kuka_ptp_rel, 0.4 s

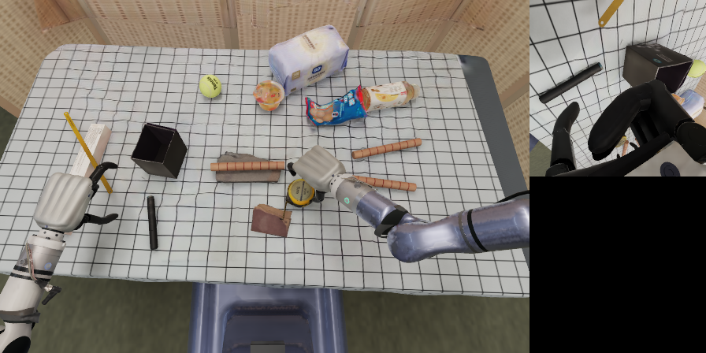R joints 60 -82 1 -100 -42 47 -35, 377 -89 75, -15 21 -97, 80 60 1, 73, tips -10 77 134, -19 140 146, -22 77 84, -37 81 73, -51 82 59. L joints -11 -79 1 -78 91 86 6, 333 350 146, 40 -46 -79, 87 -6 48, 101, tips 0 63 143, 11 156 147, 16 79 82, 31 83 70, 47 86 60. Camera 142 7 739, 36 1 -93, 1 -100 -1

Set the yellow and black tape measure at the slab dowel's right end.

R: PTP_REL {A1 -1.59, A2 2.26, A3 1.73, A4 12.71, A5 -38.98, A6 -13.80, A7 29.17}
R: GRIP(101.0)
R: SET_thumb({thumb_x -0.5, thumb_y -9.1, thumb_z 5.2})
R: SET_index({index_x 1.7, index_y 10.8, index_z -1.1})
